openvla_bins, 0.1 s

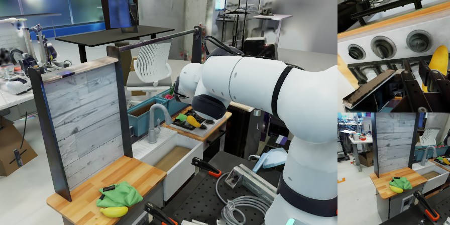R 190 21 1413, 6 61 79, -80 50 -33, 16. Camera 724, 0 -90 -44

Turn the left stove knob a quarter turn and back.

128 135 132 128 128 128 46
